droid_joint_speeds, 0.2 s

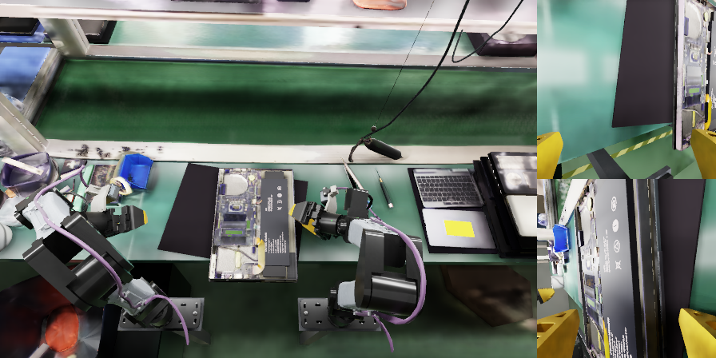R joints -9 81 22 -4 -53 21, 254 -136 49, 40 75 -53, -6 -56 -83, 75. L joints 50 87 57 -73 37 47, 207 318 112, 34 -53 -77, 0 -82 57, 92. Camera -129 -26 913, 51 -2 -86, 0 -100 2

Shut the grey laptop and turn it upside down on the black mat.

[-0.28, -0.54, 0.49, -1.33, -0.08, -0.36, 0.00, 0.00, 0.00, 0.00, 0.00, 0.00, 0.00, 0.00]
